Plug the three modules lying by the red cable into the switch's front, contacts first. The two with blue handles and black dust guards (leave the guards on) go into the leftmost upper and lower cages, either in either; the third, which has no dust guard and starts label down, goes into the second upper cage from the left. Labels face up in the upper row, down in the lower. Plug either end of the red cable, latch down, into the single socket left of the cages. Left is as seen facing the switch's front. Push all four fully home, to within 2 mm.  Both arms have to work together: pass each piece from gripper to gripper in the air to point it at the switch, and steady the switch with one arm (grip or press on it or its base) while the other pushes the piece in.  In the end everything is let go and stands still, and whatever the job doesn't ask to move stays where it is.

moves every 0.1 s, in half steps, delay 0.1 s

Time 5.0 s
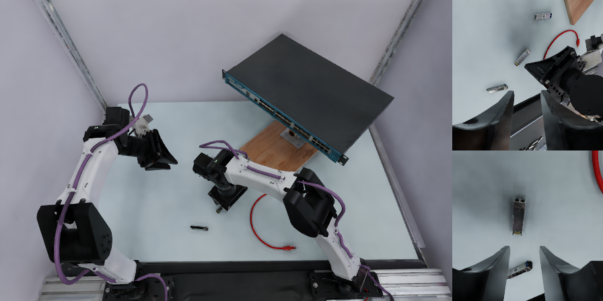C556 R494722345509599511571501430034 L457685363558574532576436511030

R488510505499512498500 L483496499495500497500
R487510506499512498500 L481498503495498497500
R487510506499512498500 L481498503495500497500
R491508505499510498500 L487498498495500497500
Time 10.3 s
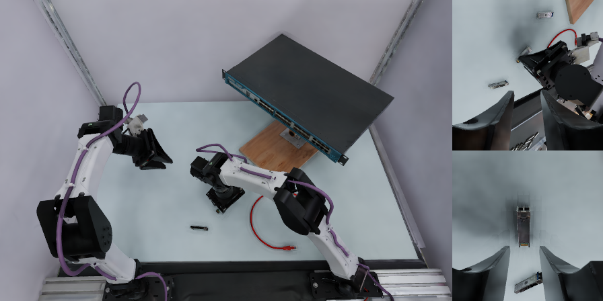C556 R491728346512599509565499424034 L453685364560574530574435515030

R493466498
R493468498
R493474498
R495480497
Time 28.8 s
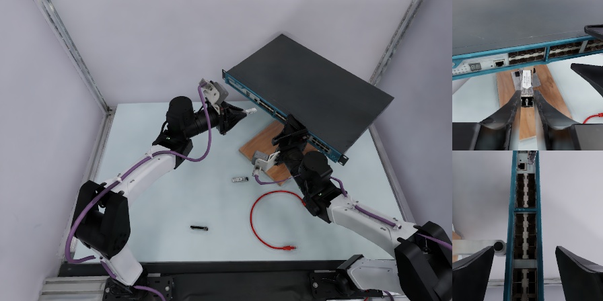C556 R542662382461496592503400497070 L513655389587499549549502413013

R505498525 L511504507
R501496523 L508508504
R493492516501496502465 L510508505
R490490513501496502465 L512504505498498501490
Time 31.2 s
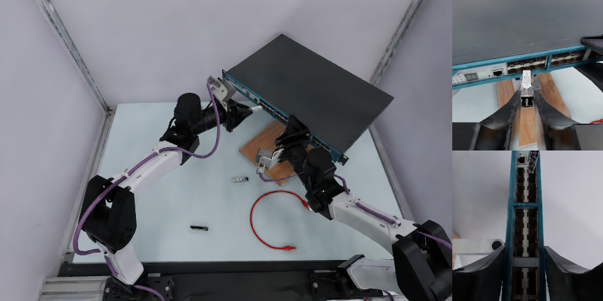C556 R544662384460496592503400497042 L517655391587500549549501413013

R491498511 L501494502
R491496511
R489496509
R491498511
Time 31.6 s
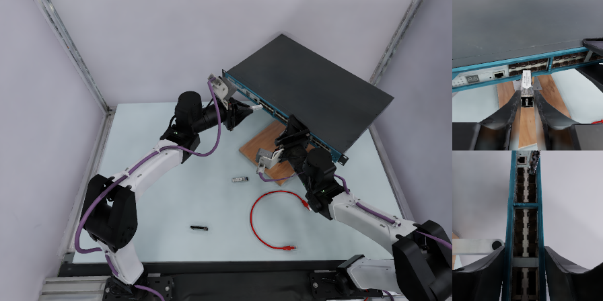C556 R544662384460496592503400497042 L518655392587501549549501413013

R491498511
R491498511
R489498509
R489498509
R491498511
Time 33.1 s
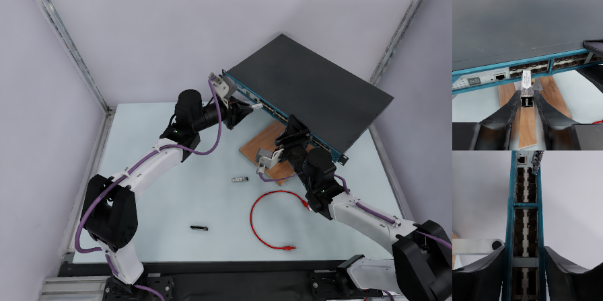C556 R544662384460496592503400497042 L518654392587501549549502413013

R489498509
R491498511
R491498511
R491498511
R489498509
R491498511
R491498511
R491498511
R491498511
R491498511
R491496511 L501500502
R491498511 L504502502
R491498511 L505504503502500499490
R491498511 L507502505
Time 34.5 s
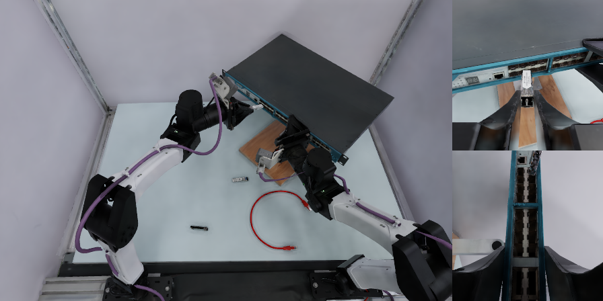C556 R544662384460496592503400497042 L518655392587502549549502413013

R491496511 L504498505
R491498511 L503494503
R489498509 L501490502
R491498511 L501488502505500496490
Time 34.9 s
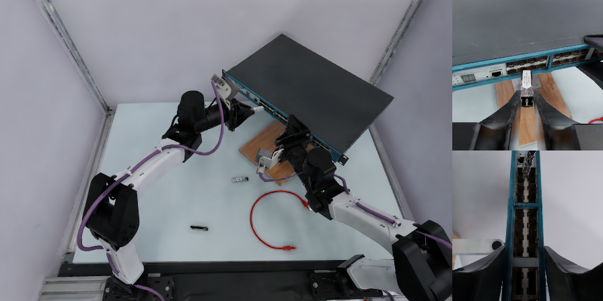C556 R544662384460496592503400497042 L519657392587503548548501413013

R491498511 L501488502505500496490
R491498511 L501488502
R491498511 L500492500
R489498509
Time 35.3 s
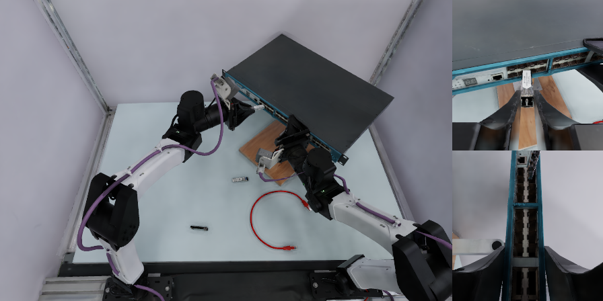C556 R544662384460496592503400497042 L519655392587501548548503413013

R491498511
R491498511
R491498511
R491498511
R491498511
R491498511 L501502502
R491498511 L504502505
R491498511 L506502508497500503490
R491498511 L508500509
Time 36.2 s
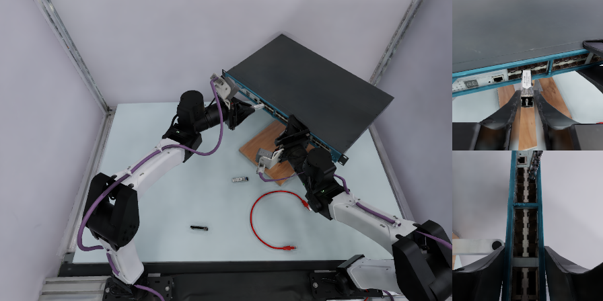C556 R544662384460496592503400497042 L519654393587500548548503413013

R491498511 L509502508495498504490
R491498511 L508510506494498505490
R491498511 L507510505495498504490
R491498511 L504510505
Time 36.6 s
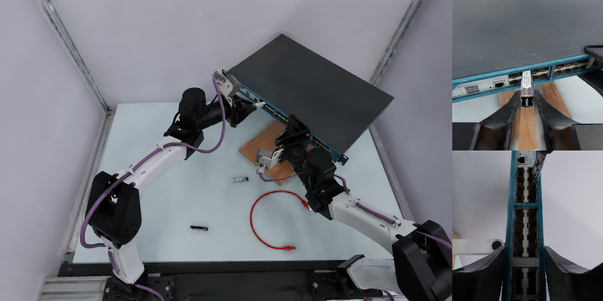C556 R544662384460496592503400497042 L520654394587501549548503413014

R489498509 L500502506500496503490
R491498511 L498494510501494502490
R491498511 L494490515503492500490
R491498511 L491484521504488499490
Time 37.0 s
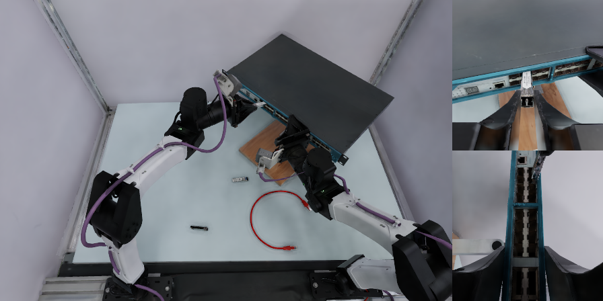C556 R544662384460496592503400497042 L521654394587501549549502413014

R491498511 L491486518509484495490
R489498509 L492488515511480491490
R489498509 L494492508517476486490
R489498509 L492494506520472480490
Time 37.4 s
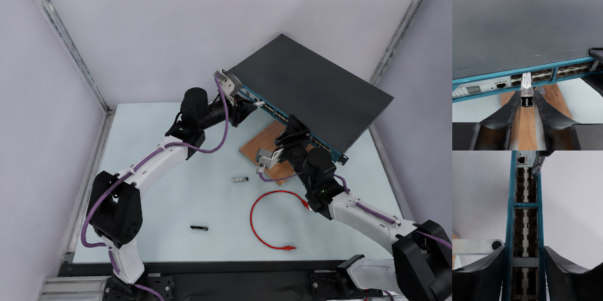C556 R544662384460496592503400497042 L521654395586499552552503415014

R489498509 L493494504522466479490
R491498511 L491494502522466476490
R491498511 L491494502519466476490
R489498509 L491496502519466476490
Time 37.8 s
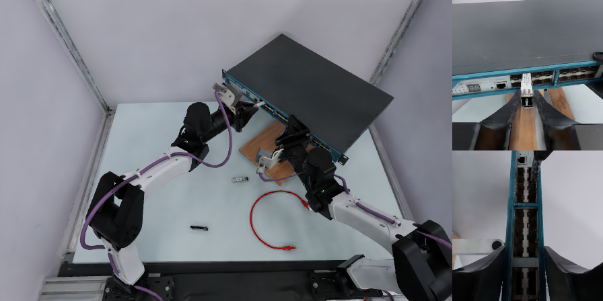C556 R544662384460496592503400497042 L522655394578487561562506422014

R489498509 L488494502517470477490
R489498509 L488494502516474479490
R489498509 L490496503511482485490
R491498511 L493500501508490491490
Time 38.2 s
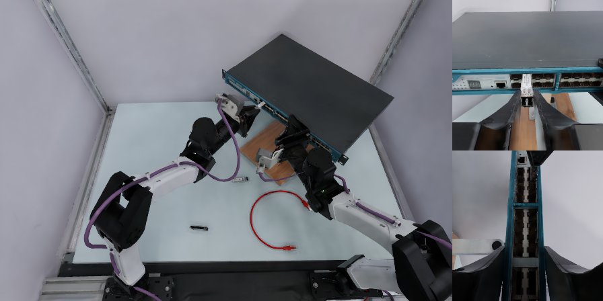C556 R544662384460496592503400497042 L523656393571478567570505428014

R489498509 L496502501505496496490
R489498509 L497506500503500500490
R489498509 L496506498
R489498509 L496506498
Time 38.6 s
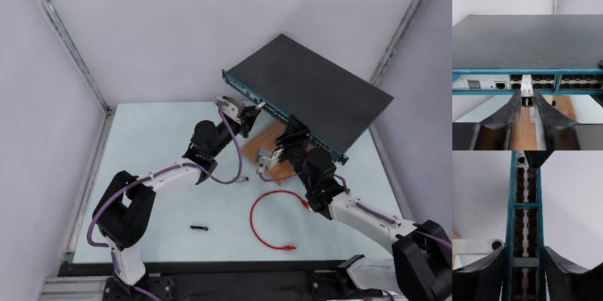C556 R544662384460496592503400497042 L523656394569476568571504429014

R489498509 L496506498
R489498509 L496506498
R491498511 L496506498
R491498511 L496506498
R489498509 L497506500
R489498509 L497506500
R489498509 L498504501
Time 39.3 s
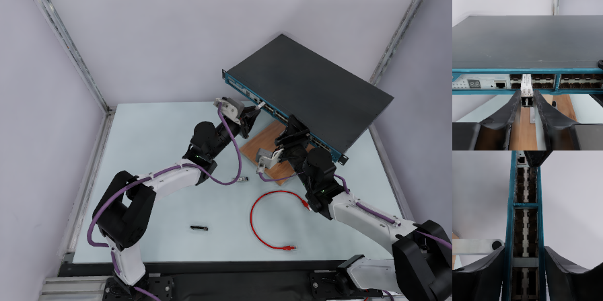C556 R544662384460496592503400497042 L523656393569475568571505429014

R489498509 L498504501
R491498511 L498504501
R489498509 L500504500
R489498509 L500504500
R489498509 L500504500
R491498511 L498504501
R491498511 L500504500
R489498509 L500504500
R489498509 L505504506503502497490
R489498509 L509504511508502494490
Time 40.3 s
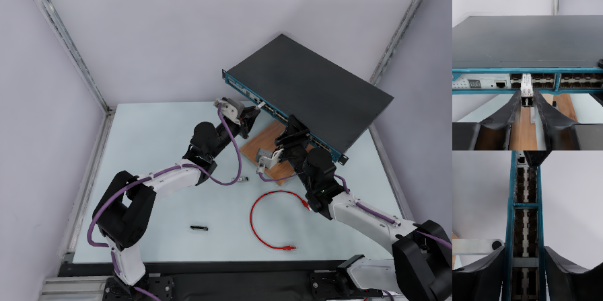C556 R544662384460496592503400497042 L523657393569475568571505430014

R491498511 L512502514509504492490
R491498511 L514500514506504495490
R489498509 L516498515
R489498509 L519496516
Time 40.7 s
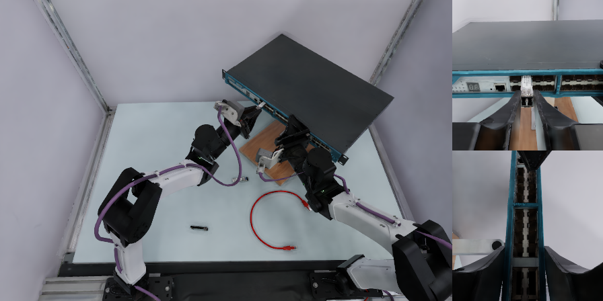C556 R544662384460496592503400497042 L524657394569470566571506429014

R489498509 L517496514496502501490
R491498511 L513498512
R489498509 L509498511
R489498509 L508498509
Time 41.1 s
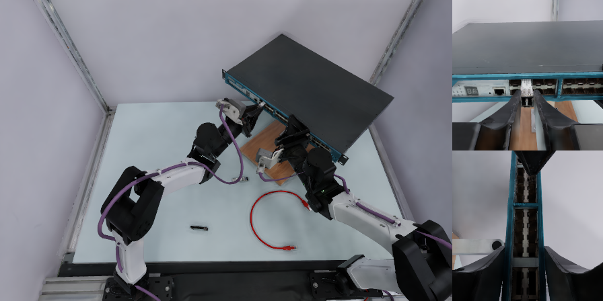C556 R544662384460496592503400497042 L525657395569470566570506429013

R491498511 L506498508
R489498509 L506498508
R489498509 L505498506
R491498511 L504498505
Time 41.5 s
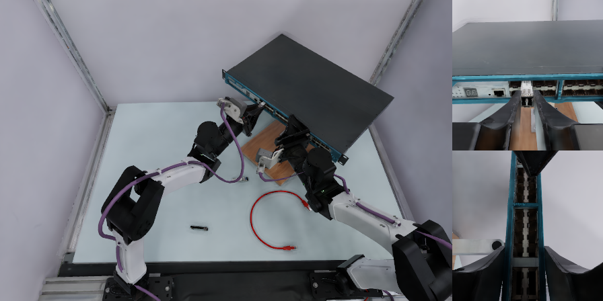C556 R544662384460496592503400497042 L526657396570471566570506429013

R489498509
R489498509
R489498509
R489498509
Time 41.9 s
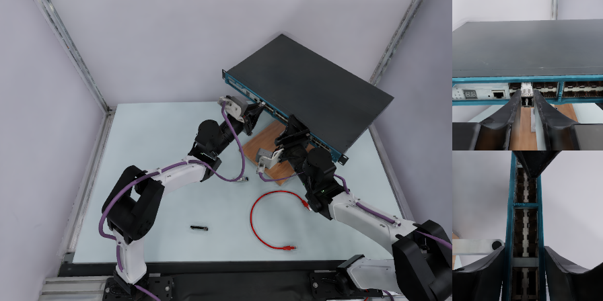C556 R544662384460496592503400497042 L526657396570472566570506429013

R491498511
R491498511
R489498509 L500500500502500499527
R489498509 L500500500502500499527
R489498509 L500500500502500499525
R491498511
R491498511 L499494498
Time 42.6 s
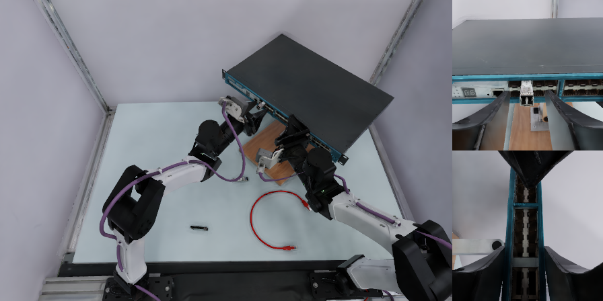C556 R544662384460496592503400497042 L526658397570473566570506429039

R489498509 L497492497
R489498509 L500492497
R489498509 L491494489494500508500
R491498511 L484494485485500516500
R491498511 L479496481480498522500
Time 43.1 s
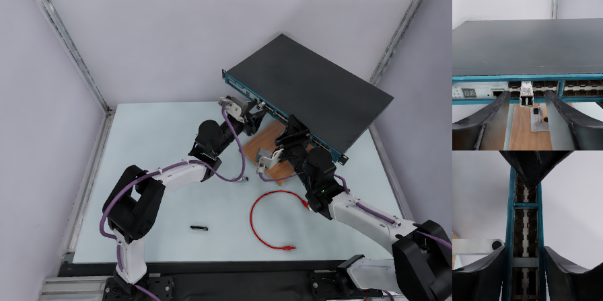C556 R544662384460496592503400497042 L526659397570475567570505429039

R489498509 L479486478484498519500
R489498509 L479482478487498519500
R491498511 L480492483486498520500
R491498511 L479498484483498523500
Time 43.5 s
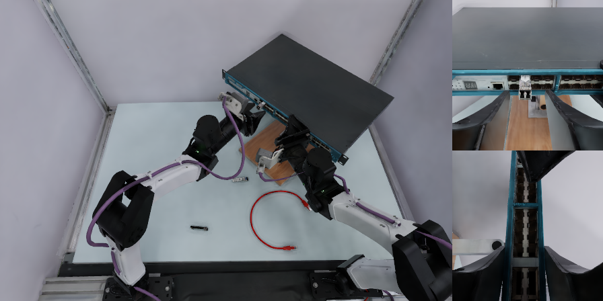C556 R544662384460496592503400497042 L524658394571485569570504428039

R489498509 L477492483484498524500
R489498509 L476484481487498522500
R489498509 L479482484491498518500
R489498509 L481486487495498512500
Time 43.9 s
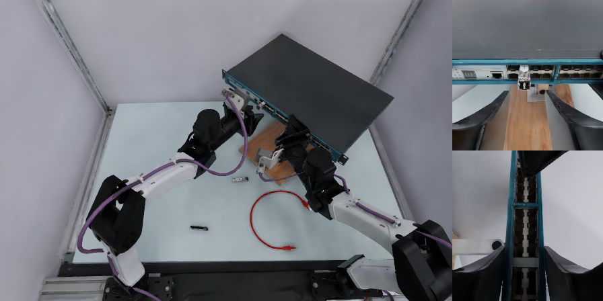C556 R544662384460496592503400497042 L523658393572497569570503428039

R491498511 L484492490498498510500
R489498509 L485490492501498507500
R489498509 L486482493504498505500
R489498509 L486478493505498503500
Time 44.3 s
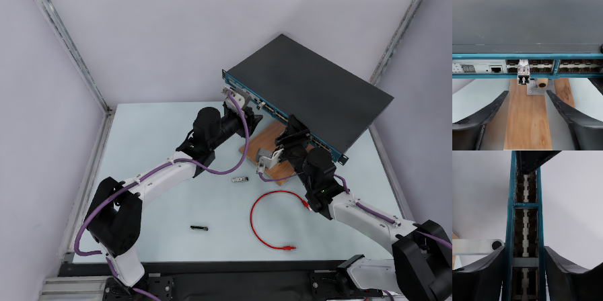C556 R544662384460496592503400497042 L522659392572501570569503428039

R491498511 L488478495
R489498509 L489482496
R489498509 L494494500
R489498509 L497504503
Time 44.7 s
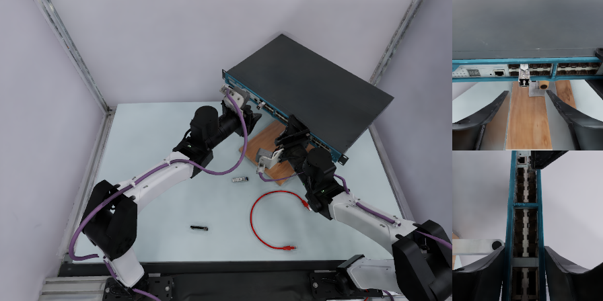C556 R544662384460496592503400497042 L521655391572499570570506428039

R491498511 L498510504
R489498509 L500510503
R489498509 L501508502
R489498509 L501508502
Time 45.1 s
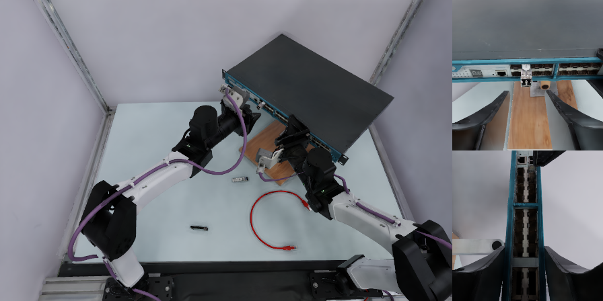C556 R544662384460496592503400497042 L521656391572499570570506429039

R489498509 L503508500
R491498511 L503508500
R489498509 L503508500
R489498509 L503508500
R489498509 L503508500498502501460
R489498509 L503508500498502501460
R489498509 L501508502498502501473
R491498511 L501508502
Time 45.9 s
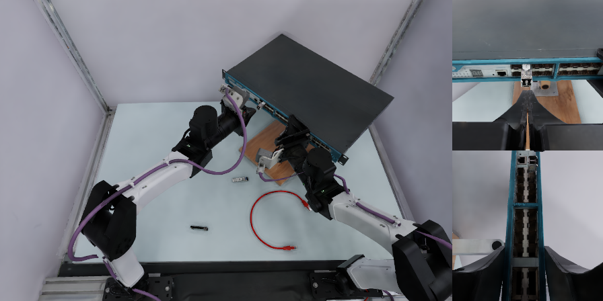C556 R544662384460496592503400497042 L521656391572499570570506429000

R489498509 L501508502
R489498509 L501508502
R489498509 L502506506
R489498509 L505506509
R491498511 L506504510498498501500
R491498511 L508498512
R489498509 L506486508
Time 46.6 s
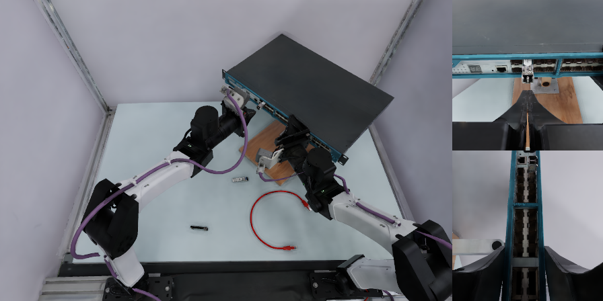C556 R544662384460496592503400497042 L521659392571502570570506429000

R489498509 L505480506
R489498509 L503480503
R489498509 L504482502
R491498511 L504482502
R491498511 L504482502
R489498509 L504484502
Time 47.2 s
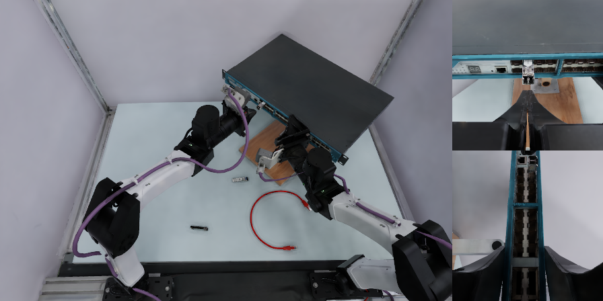C556 R544662384460496592503400497042 L521658393571501570570506429000

R489498509 L503490500
R489498509
R489498509
R489498509
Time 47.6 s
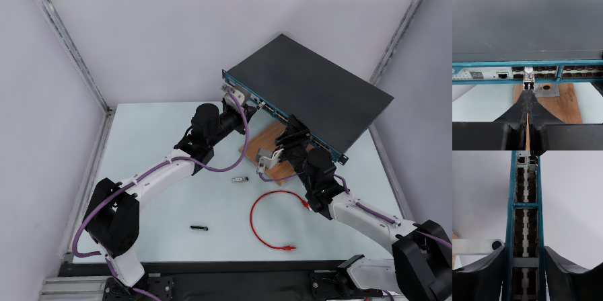C556 R544662384460496592503400497042 L521656393571500570570506429000

R489498509
R491498511
R491498511 L501500502
R489498509 L503500503
R489498509 L505500506
R489498509 L506498508
R491498511 L509498508
R489498509 L511496509
R489498509 L513496510
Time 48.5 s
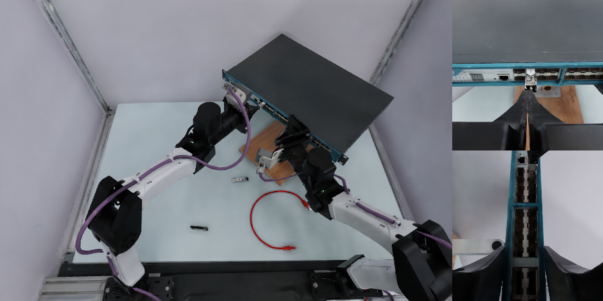C556 R544662384460496592503400497042 L522657395571500571570506429000

R489498509 L516496510
R489498509 L512498505
R489498509 L515498503
R491498511 L518498503
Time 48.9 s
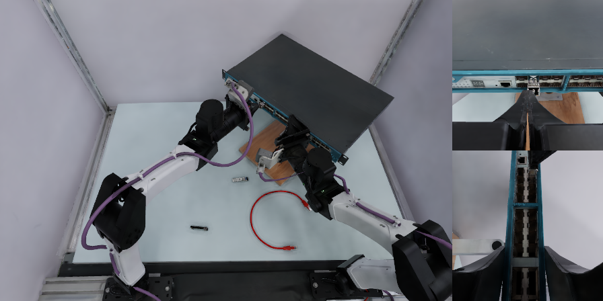C556 R544662384460496592503400497042 L523657397570500571571506430000

R491498511 L517496501
R489498509 L518496503
R489498509 L518498503
R489498509 L515496503
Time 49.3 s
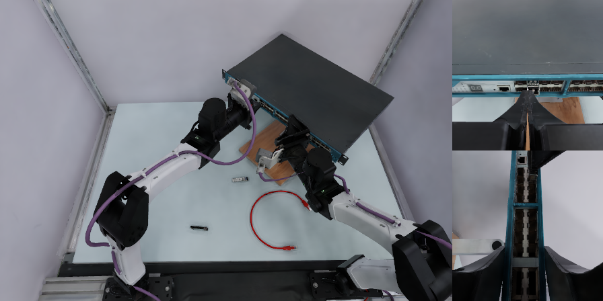C556 R544662384460496592503400497042 L525656398570500571571506430000

R491498511 L514496498
R491498511 L513498497
R489498509 L513498497
R489498509 L513498497
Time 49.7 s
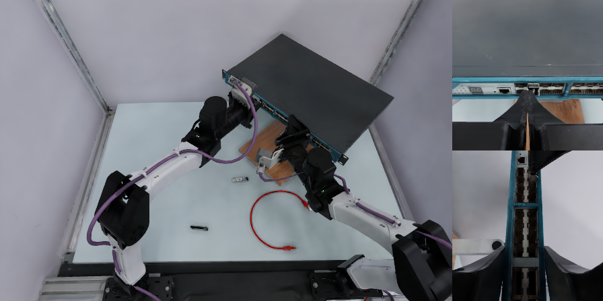C556 R544662384460496592503400497042 L525656399570501571571506430000

R489498509 L513498497
R489498509 L513498497
R491498511 L509496495
R489498509 L500492497
R489498509 L500490497
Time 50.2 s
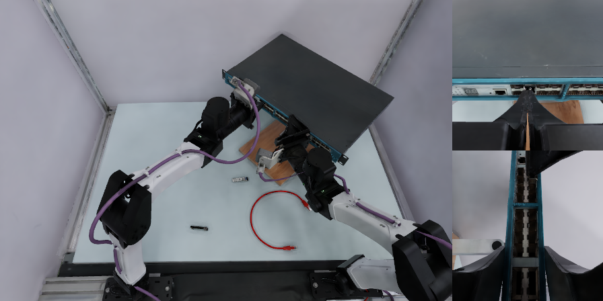C556 R544662384460496592503400497042 L527657399570502571571506430000

R489498509 L500492497
R491498511 L500492497
R489498509 L500492497
R489498509 L500492497
R491498511 L500492497
R489498509 L499492498
R489498509 L500492497
R489498509 L499492498
R491498511498498501528 L495492494
R491498511498498501528 L491492489
R478498495498498501523 L482494481
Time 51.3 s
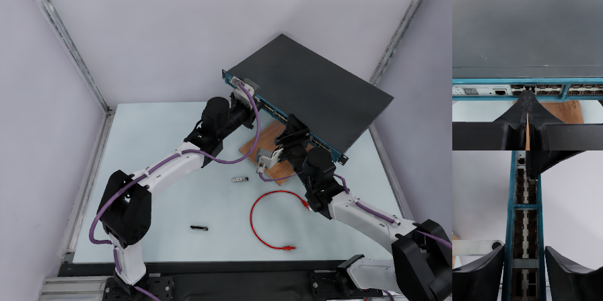C556 R543662384460496591503400497057 L527657399570501571571506430000

R471498475 L471494472
R463500466497500503500 L458484454499500496530
R458502462 L451468442499500493530
R457512468488504505464 L450442419501496483526
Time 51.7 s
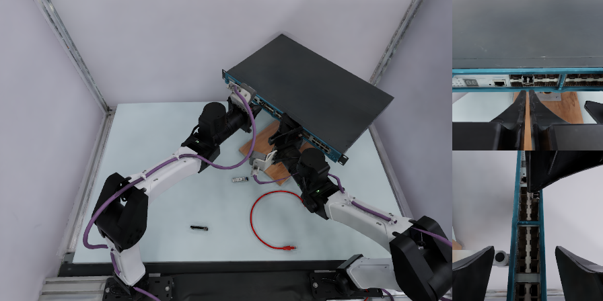C556 R536663382455498589502400499069 L523657394570499571571506430028

R454520473483504504464 L454422405501494473500
R441536479469502503474 L463410382499494462500
R433550486462500501500 L468402372496494451500
R430574489451498497500 L468410367490496445500
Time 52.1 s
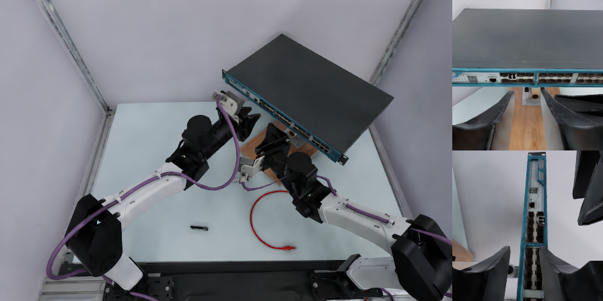C556 R527665378452503588503400506033 L520644379571487570570501429029

R430590486444498495500 L468418367488498442500
R434600480440500494500 L467436365484502440500
R434600475437500493500 L470450366479506442500
R439600465435502492500 L469470364475512443500
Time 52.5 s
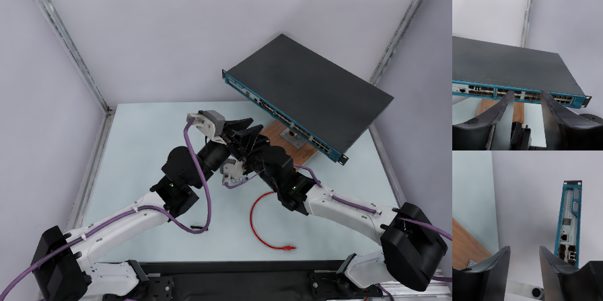C556 R512675377447528580501406533033 L518627350566463565563480425029

R441600458436502489500 L472482364473518444500
R442600447434504487500 L471504367467522449500
R441598440435504485500 L475520369466526453500
R442596429435504485500 L487552380458530462500
